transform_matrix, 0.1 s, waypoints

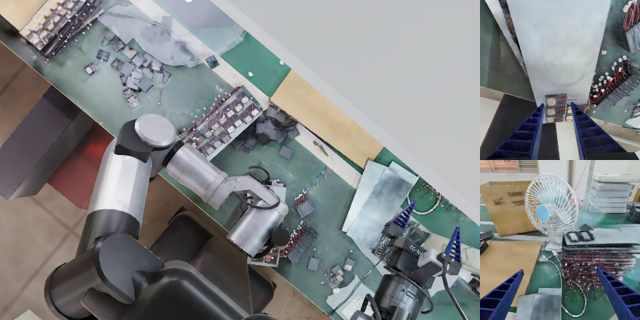R 442 -221 240, 96 14 -25, 15 -99 2, 103. L 160 4 49, -11 -20 -97, 55 -83 11, 39. Camera 264 170 1228, 1 0 -100, 64 -77 0
right matrix: 0.248 0.152 0.957 0.442 0.062 -0.988 0.141 -0.221 0.967 0.024 -0.255 0.240; gripper: 0.103
left matrix: 0.825 0.554 -0.111 0.160 0.527 -0.826 -0.201 0.004 -0.203 0.107 -0.973 0.049; gripper: 0.039

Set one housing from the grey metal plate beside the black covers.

left matrix: 0.829 0.550 -0.105 0.159 0.526 -0.829 -0.191 0.005 -0.192 0.103 -0.976 0.043; gripper: 0.038
